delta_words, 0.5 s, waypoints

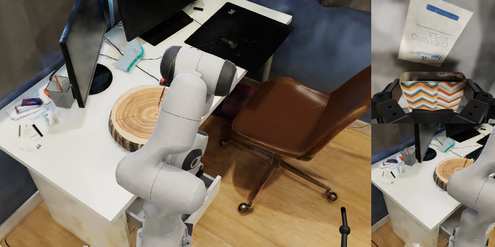R -52 1414 808, -31 86 -41, 80 0 -61, 78. Camera 1304, 0 76 65, 100 0 0

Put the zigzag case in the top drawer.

R right 1 down 11 tipaway 0 close 40
